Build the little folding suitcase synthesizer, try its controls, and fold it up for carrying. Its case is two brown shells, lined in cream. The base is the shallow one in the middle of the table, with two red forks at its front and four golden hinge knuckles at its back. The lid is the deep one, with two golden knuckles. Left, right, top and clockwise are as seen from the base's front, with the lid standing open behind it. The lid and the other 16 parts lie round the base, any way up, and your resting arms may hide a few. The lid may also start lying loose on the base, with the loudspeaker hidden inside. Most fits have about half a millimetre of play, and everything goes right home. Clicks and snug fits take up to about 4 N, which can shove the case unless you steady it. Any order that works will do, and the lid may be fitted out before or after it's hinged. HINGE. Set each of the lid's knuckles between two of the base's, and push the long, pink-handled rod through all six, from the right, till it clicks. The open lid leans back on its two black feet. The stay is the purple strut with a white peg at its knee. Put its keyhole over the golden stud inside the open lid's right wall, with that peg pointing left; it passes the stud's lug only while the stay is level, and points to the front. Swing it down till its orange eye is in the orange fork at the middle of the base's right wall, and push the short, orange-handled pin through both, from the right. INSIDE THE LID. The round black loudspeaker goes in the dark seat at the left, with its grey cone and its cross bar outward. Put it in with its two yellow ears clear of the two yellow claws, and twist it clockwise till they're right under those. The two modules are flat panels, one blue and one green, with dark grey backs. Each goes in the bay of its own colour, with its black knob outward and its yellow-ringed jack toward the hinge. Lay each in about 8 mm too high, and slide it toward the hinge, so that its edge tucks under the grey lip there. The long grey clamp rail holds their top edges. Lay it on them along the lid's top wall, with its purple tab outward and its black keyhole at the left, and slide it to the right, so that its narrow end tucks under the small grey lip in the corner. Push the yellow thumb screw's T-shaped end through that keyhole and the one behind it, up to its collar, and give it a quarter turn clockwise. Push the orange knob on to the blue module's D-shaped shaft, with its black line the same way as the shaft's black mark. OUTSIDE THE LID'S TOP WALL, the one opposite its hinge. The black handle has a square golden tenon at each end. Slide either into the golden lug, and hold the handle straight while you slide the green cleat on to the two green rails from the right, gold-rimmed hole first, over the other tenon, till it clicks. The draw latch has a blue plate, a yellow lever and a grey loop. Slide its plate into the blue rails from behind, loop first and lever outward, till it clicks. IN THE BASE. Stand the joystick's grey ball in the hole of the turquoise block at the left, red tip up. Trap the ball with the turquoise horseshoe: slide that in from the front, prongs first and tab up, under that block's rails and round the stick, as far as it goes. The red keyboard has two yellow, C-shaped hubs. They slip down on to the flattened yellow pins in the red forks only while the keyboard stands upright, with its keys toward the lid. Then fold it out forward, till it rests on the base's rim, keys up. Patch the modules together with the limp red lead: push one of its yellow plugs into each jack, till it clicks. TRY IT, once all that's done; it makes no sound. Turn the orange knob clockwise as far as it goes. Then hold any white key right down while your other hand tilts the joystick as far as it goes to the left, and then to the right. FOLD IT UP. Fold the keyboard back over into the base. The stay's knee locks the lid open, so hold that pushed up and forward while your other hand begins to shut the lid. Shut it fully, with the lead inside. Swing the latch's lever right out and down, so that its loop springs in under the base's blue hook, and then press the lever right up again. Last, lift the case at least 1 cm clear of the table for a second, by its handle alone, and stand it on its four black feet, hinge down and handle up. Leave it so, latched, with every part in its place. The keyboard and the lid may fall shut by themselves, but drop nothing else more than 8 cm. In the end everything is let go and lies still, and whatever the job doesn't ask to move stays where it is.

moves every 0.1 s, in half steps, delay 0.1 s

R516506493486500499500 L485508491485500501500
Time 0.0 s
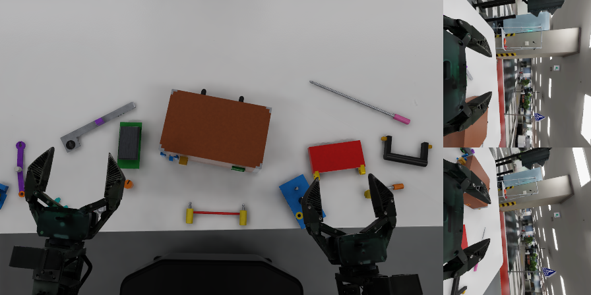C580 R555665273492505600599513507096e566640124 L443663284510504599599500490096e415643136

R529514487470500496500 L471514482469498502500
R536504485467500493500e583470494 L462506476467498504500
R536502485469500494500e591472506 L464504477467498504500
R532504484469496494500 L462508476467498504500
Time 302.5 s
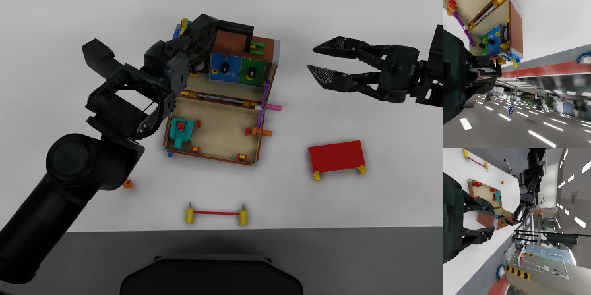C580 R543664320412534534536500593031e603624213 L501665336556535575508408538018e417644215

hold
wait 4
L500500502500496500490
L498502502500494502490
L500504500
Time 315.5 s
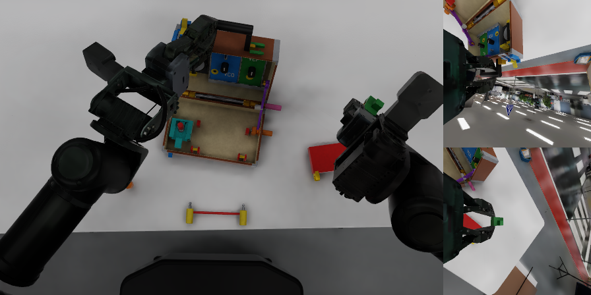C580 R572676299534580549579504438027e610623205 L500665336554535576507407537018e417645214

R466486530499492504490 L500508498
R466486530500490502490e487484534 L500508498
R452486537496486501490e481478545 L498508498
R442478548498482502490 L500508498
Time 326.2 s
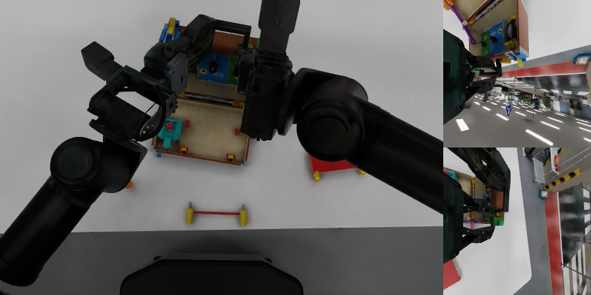C580 R522672325510579560599500484027e585606238 L500665336554536577507408538018e417645214

R484484491 L503504496
R485486493 L503504496
R480488498e495484507 L503504496
R478490500e492482511 L503504496
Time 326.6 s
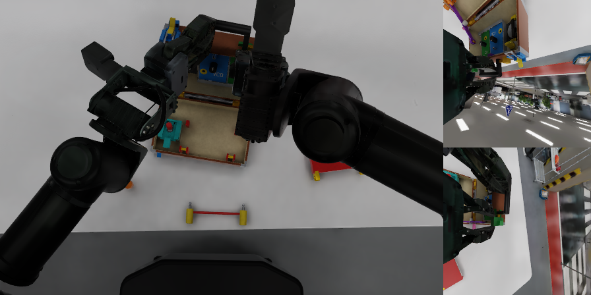C580 R521670324511580559599499483027e584606239 L500665336554536577507408538018e417645214

R476490499 L503504496
R472492498500498502490 L503504496
R469490500500500502490 L503506495
R465490499500500502490 L505506495
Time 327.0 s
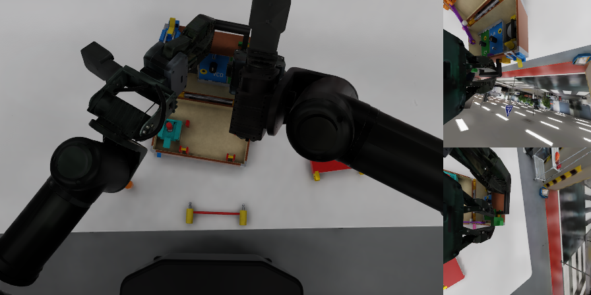C580 R521670324513580559598497482027e583604240 L499666337553536577507408538018e417645214

R464488497500498502490 L505506495
R463484493500496502490 L505506495
R459482492500496500490e481476515 L505506495
R458484494500498500490e477474516 L507504493
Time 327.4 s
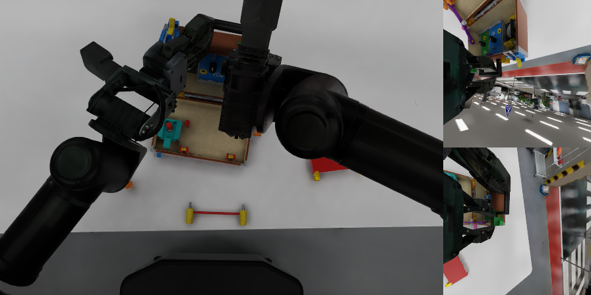C580 R520669323517580557598494479027e580604241 L499666337553536577507408538018e417645214

R462484495500498500490 L509504494
R462484495500500500490 L512504490
R462484495498502498490 L512504490
R460484496498502498490e462474517 L512504490
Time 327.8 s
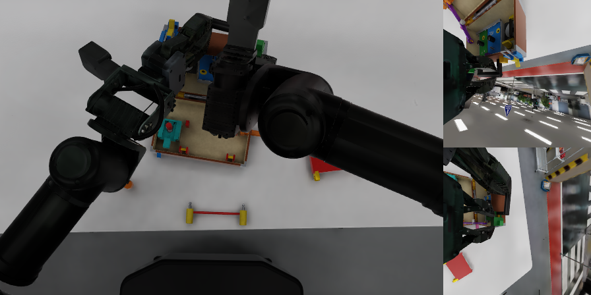C580 R518668322523580555596489475027e575600243 L498666337553536577507408538018e417645214

R460484498498502498490e462470517 L512504490
R461484500501502496490 L514504491
R466486497500504498490 L516502489
R489494496498504498490 L514502491
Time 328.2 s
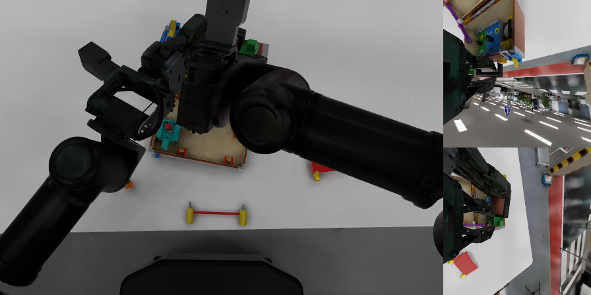C580 R514666322531579552594484470027e568597246 L498666337552536577507408538018e417645214

R502498498498504500490 L514502491
R508500500500504500490 L514502491
R512502502e501474504 L514504491
R512504502e503468505 L512504492
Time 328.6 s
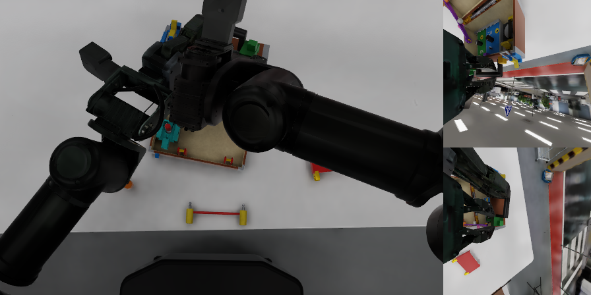C580 R515667321532580551593484468027e567597246 L498666337553536577507408538018e417645214

R511498504 L512502492
R506500501 L509502494
L507504493
L507504493
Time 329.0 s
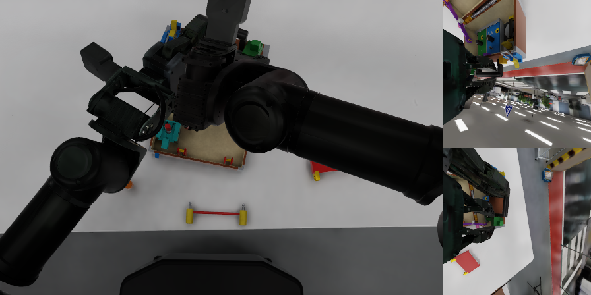C580 R516667322532580551593483468027e569593246 L499666337553536577507408538018e417645214

L507504493
L507504493
L507504493
L507504493
R498500500501490504490 L507504493
R498500500500480508490 L507504493
R502498500502476509490 L507504493
R498498500502474509490 L507504493
R490498500501484506490e521478496 L507504493
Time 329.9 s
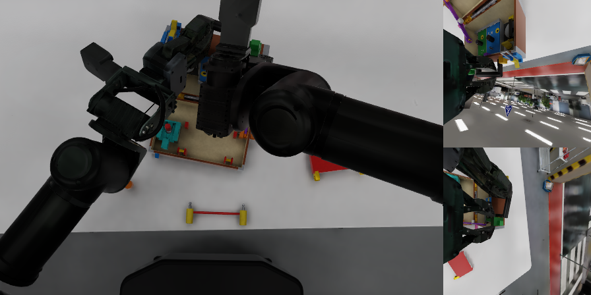C580 R517667322521581556597489480027e574592245 L499666337553536577507408538018e417645214

R484496501e495480503 L507504493
R480496500 L507504493
R475496501502500500490 L507504493
R473496501 L507504493
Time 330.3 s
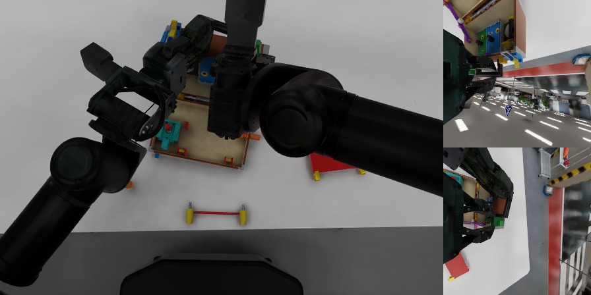C580 R517667322519581556598489482027e575589245 L499666337553536577507408538018e417645214

R469496500500502502490 L507504493
R467496500500504502490e467488510 L510504492
R465494501502504500490e466486509 L510504492
R465494499502502498490 L512504492
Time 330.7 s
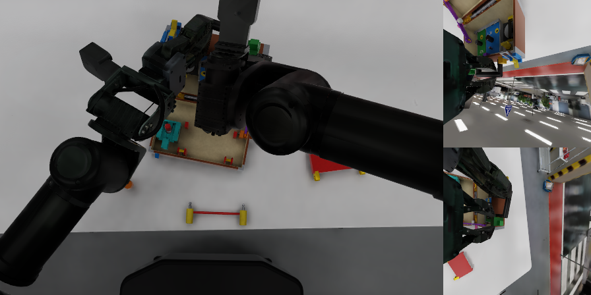C580 R516667322524580555596487477027e571589246 L498666337553536577507408538017e417645214

R464494499500504500490 L512504490
R464494499500506502490 L512502490
R465494499500506502490 L514502491
R468494498500506500490e464492505 L514502491
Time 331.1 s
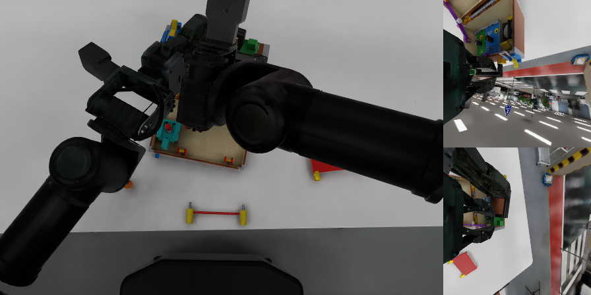C580 R515667322530580552594484470027e566589247 L498666337552536577507408538017e417645214

R478496498500506500490e473492505 L514504491
R495496497500502500490 L514504491
R499496496500504500490 L514502489
R505496497 L514502491
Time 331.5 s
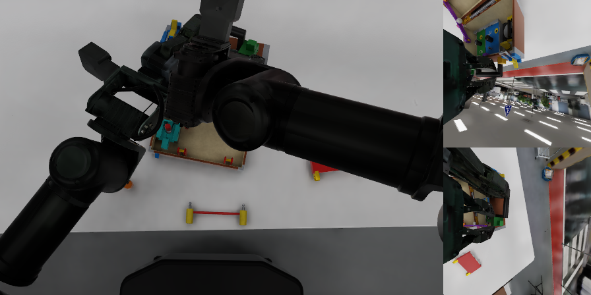C580 R514667322534580550592483465027e563588248 L498666337553536577507408538018e417645214

R504498499 L512504492
Re498482502 L512504492
Re496484501 L509502494
R500496502 L509502494
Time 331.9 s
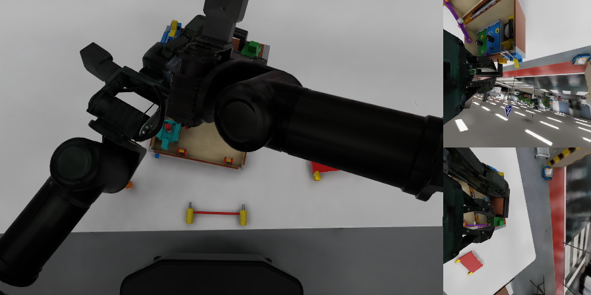C580 R515667321534580549592483464027e563586248 L499666337553536577507408538018e417645214

L507504493
L507504493
L507504493
L507504493
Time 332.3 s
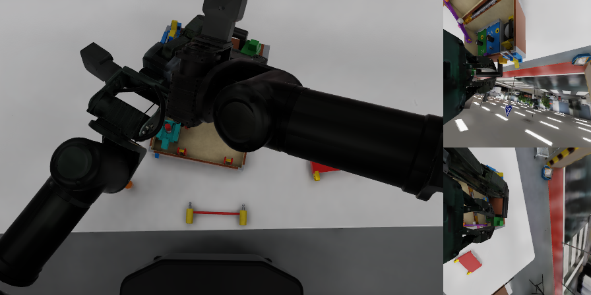C580 R515666322534580550592483464027e563586248 L499666337553536577507408538018e416644214

L507504493
L509502487499514494490
L507500483498526489490
L504498489497520495490
R495498503 L503498495500506500490
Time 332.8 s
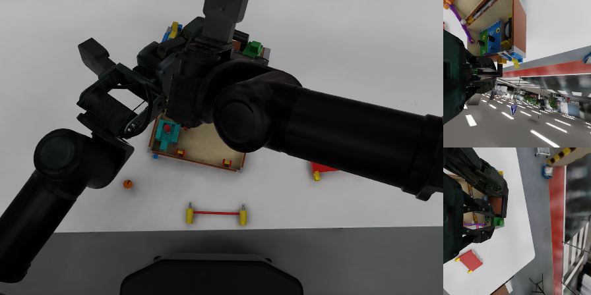C580 R516667321535580549592482464027e563586248 L499666335562534571507408538018e414643215

R495498503 L505498497
R495498503 L505500497
R496498501 L505500495
R496498501 L505500495
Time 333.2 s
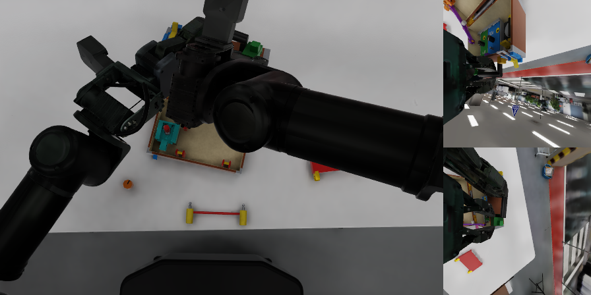C580 R516667321535580549592482464027e564586248 L499666335562534571507408538017e414642216

R496498501 L505500495
R496498501 L505502495
R495498503 L505502495
R495498503 L505502495
R496498501 L505502495
R496498501 L505502495
R496498501 L505504495
R496498501 L505504495
R496498501 L505504495
R496498501 L505504493
R496498501 L505504493
R496498501 L505504493
R496498501503486507490 L505504495
R494498501504474511490 L505504495
R494496499502470513490 L505504493
R492496498502470513490 L507504493
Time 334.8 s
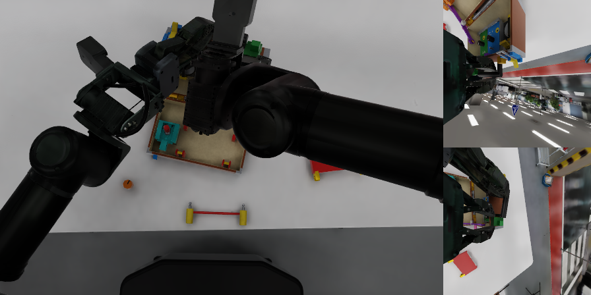C580 R517667322524581554596488477027e570585247 L499666335562533571507408537017e414642215

R490496500502482509490 L507502493
R484498501501496504490 L507502493
R479502502 L507502493
R479502504500500502490 L507502493
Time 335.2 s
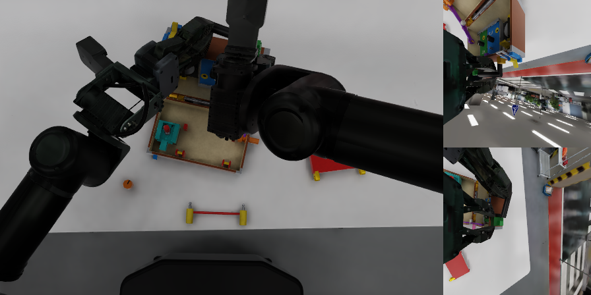C580 R517667322518581556598490482027e575584246 L499666335562533571507408537017e414642215

R481500502500500502490 L510502492
R486498497500502500490 L512502492
R497496493 L512502492
R503496495500502500490 L512502492
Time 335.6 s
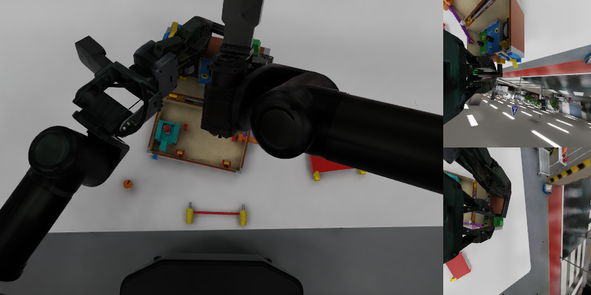C580 R516667322520581556597489480027e573584246 L498666335562533571507408537017e414642215

R509498498 L512502492
R512500502 L512502492
R512500502 L510500492
R510500502e498490502 L509500494
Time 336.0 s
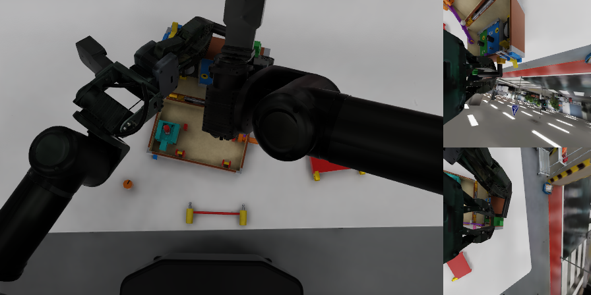C580 R517667321520581556597490480027e574584246 L499666335562533571507408537017e414642215

R506500501e496490501 L507502495
R506500501 L507502495
R504502499 L507502495
R506502499 L507500495
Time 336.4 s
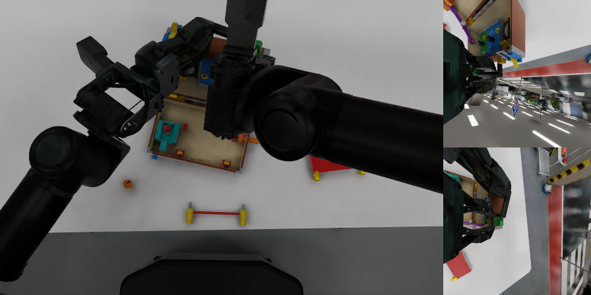C580 R517667322520581556597490480027e574583246 L499666335562533571507408537017e414642215

R504500499 L507500495
L507500495
L507500495
L507502495
R498500502500498502490 L507502495
R493500503499494504490 L507500495
R491500504 L507500495
R489498504 L507502495
R485498503 L507502495
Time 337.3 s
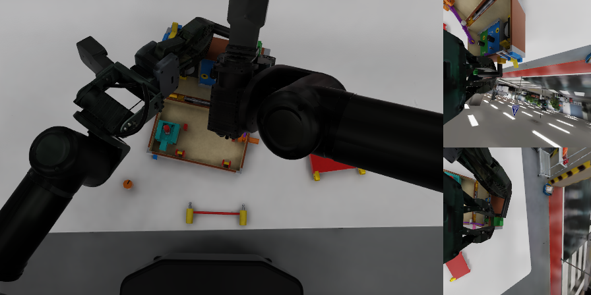C580 R517668322518581555598491482027e574583246 L499666335562533571507408537017e414642215

R481498504 L507502495
R477498504 L507500495
R473496501 L507500495
R470496498502500502490 L507500493
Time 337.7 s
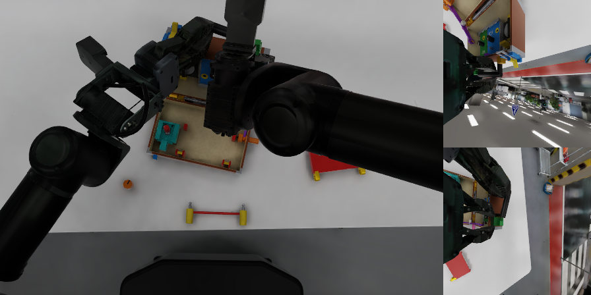C580 R517668322520581555597489480027e572583246 L499666335562533571507408537017e414642215

R465496499502502502490 L509500494
R464496499500500502490 L509500494
R461496500500500502490 L509502494
R461496500500502502490 L512502492
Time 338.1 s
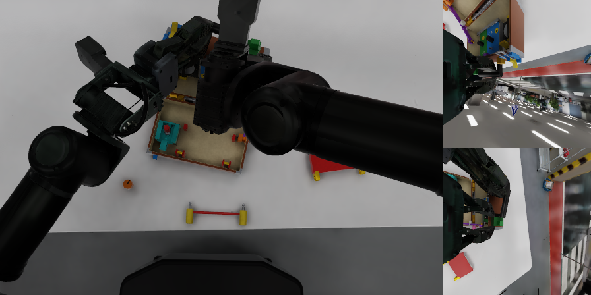C580 R516668323524581554596487476027e570583247 L498666335562534571507408538017e414642215

R460494498502504502490 L512500492
R462494497502504502490 L514500491
R473494495502502502490 L514500491
R489496496502502502490 L514498491
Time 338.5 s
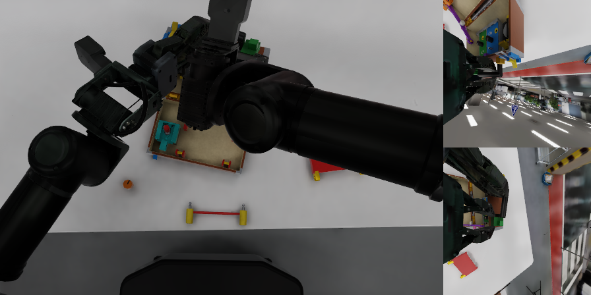C580 R515667322530580552594485469027e565584248 L498666336562534571507408538017e414642215

R493496495500504502490 L514498491
R499498496 L514500491
R502498498500502502490 L512500492
Re496488501 L512500492
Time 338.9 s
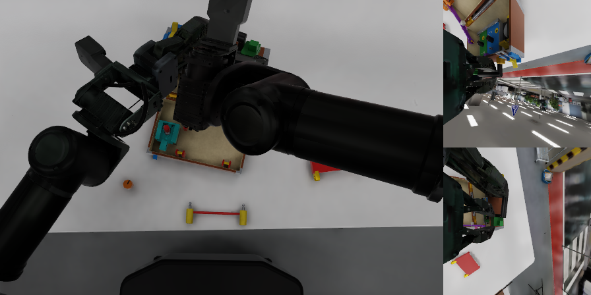C580 R516667322530580551593486467027e565584248 L498666335562534571507408538017e414642215

Re494488501 L511500494
R498498502 L509500496
R496500501 L507500495
R494500501 L507500495
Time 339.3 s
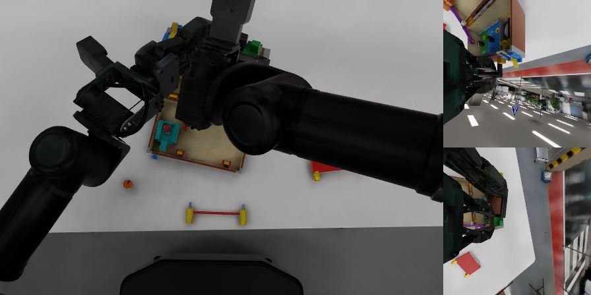C580 R516667322531580551593486467027e565583248 L499666335562534571507408538017e413642216

R496500501 L507500495
R496500499 L507500495
R496500499 L507500495
R496500499 L507500495
L507500495
L508500491498510498490
L508500489499516496490
L506500491498512498490
L507500493
L509498494
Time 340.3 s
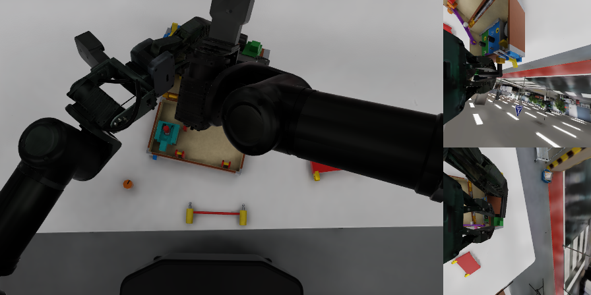C580 R516667321531580551593486467027e565583248 L499666335567533567508408538017e412641217

L509498494
L507500493
L508500491
L510500492
L508500491
L508500491
L508502491
L510502492
L508502491
L508502491
L508502491
L508504491
L508504491
L508504491
L508504491
R496498501501490504490 L508504491
R496498501503480507490 L508504491
R496496499502476509490 L510504490
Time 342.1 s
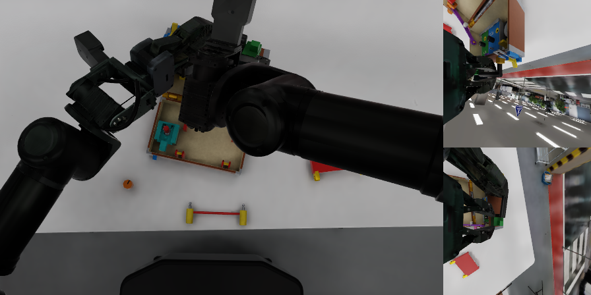C580 R516667322526580553595488473027e568582247 L499666335567533567508408538017e412641217

R495494495502476511490 L510504490
R489494496500486508490 L510504490
R484496499 L510504490
R481498504 L510504490
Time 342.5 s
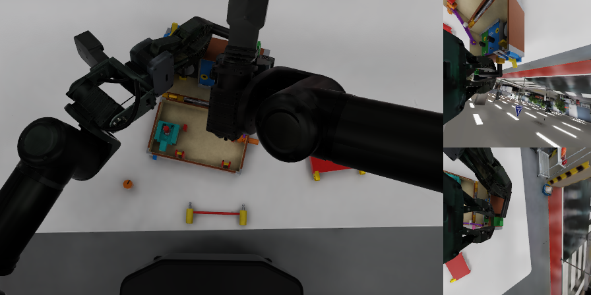C580 R517667322518581556598491481027e574581246 L498666335567533567508408538017e412641217

R476498506502500502490 L510502490
R476498506 L512502490
R475494503502500502490 L514502489
R477490502502502500490 L517500487
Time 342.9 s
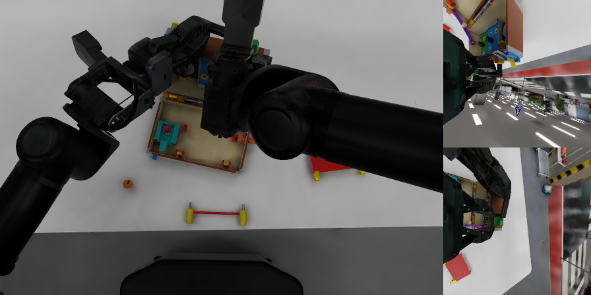C580 R516668322519581556597491480027e572581246 L497666335566533567508408538018e412640217

R486490499 L519500487
R501494496502502502490 L519500487
R507498497500504502490 L517500487
R512500500 L517500487
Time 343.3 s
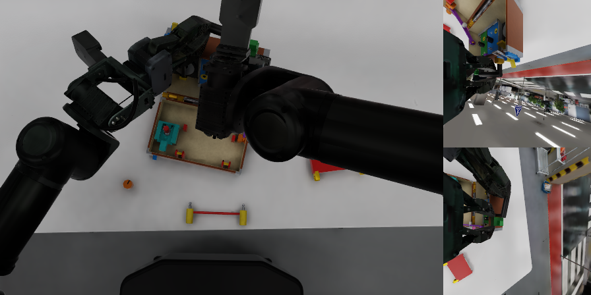C580 R515667322521581556597491478027e571582246 L498666335566533567508408538017e412640217

R514500501 L516500489
R512500502 L516500489
R508500502 L514500493
R508500502 L512500492
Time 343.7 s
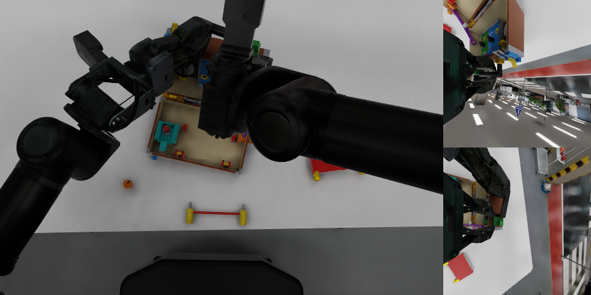C580 R516667322520581555597491477027e572582246 L498666335567533567508408538017e412641217

R508500502 L512500492
R508500502 L512500492
R508500502 L512500492
R506500501 L512500492
L512500492
L509500494
L509500494
L509500494
L510500492500504500490
L510500492500506500490
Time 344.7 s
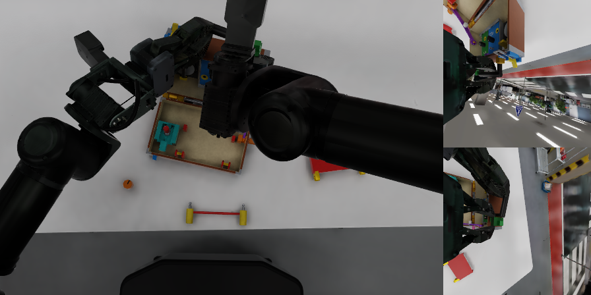C580 R517667322521581555597491477027e572582246 L499666334567533566508408538017e412641217

L507500493
L505500495
L505500495
L505500495
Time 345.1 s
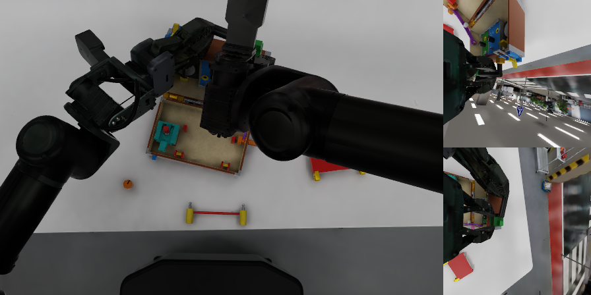C580 R517667322521581555597491477027e575581245 L499666334568533565508408538017e412640217

L505502495
L505502495
L505502495
L505502495
L505502495
L505502495
L505502495
L505502495
L505502495
L505502495
L505502495
L505502495
L505502495
L505502495
R528494493 L505502495
R556490487 L505502495
R575502480504500503490 L505502495
R574520476507496507490 L505502495
R569528473505494507490 L505502495
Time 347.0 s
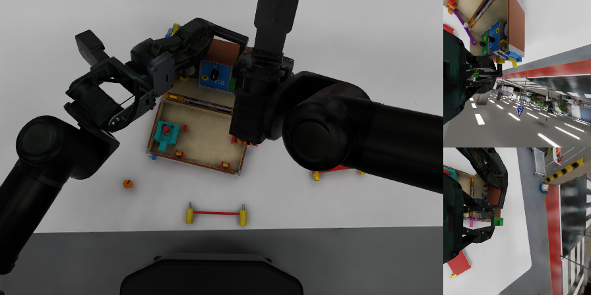C580 R526666320517579558598495478027e583581242 L499666334568533565508408538017e412640217

R560542473509496508490 L507498495
R553554478514498511490 L511494494
R557570468512498513490 L513492494500500500490
R542550476505498507490e543540466 L511492496
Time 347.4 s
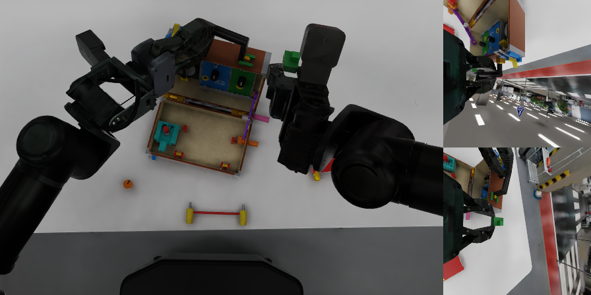C580 R537673318508574567598505483027e597585235 L500666334568534565509408538017e412640217

R541548478508502502490e530542471 L507492495502496502490
R542546484516504501490 L503492496503492505490
R557568470515504499490 L503492495504492503490
R542552476509502498490 L503492495
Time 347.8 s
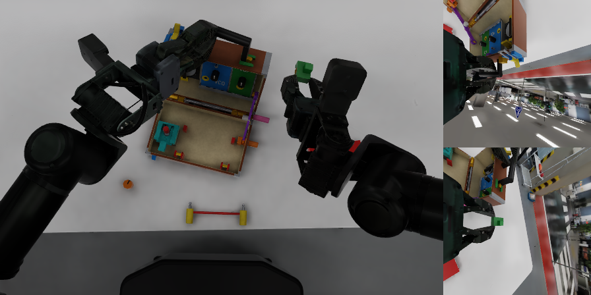C580 R545683315505565576598510484027e603595229 L501666333564535568510408538017e413642216

R543552476507504493490 L503492495500494502490
R550550485517504487490 L501492496501490504490
R560570473516506483490 L503492495502490502490
R537552477508504489490e499544485 L503494496
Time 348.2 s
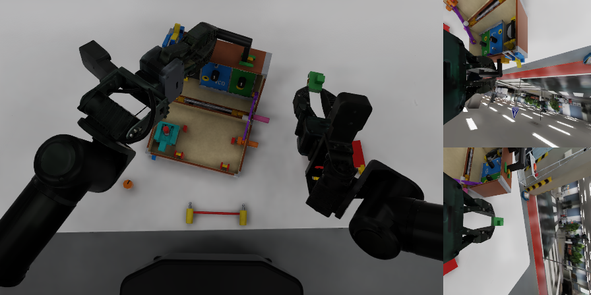C580 R554691312511555583599505484027e604602226 L501665332559536572510408539017e414644214

R526550483504502493490e496540487 L503492496502496502490
R524546494504504493490 L500492498502494502490
R524552491502504492490 L501492496502494502490
R518542491504502493490 L501494496502494502490
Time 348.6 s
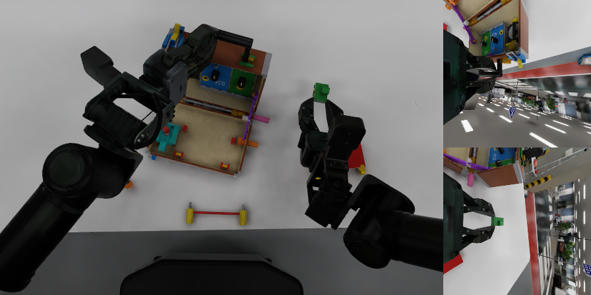C580 R557699311513552584599502483027e602609225 L501665331557537573510408539018e414645213

R518536491504502493490 L500494498
R514524491 L502494498
R511520494 L500494500
R509518498 L500494500
